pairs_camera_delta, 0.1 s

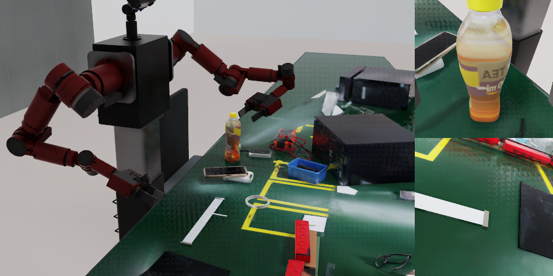R -168 195 1611, 87 45 -19, -23 5 -97, 78. L 182 -101 2230, -74 55 -40, -61 -27 75, 78. Camera 866, 0 -94 -34

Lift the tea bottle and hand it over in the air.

L: position x=-4 y=+5 z=-1 rotation rx=+0.0 ry=-0.4 rz=-0.2 grip=+1
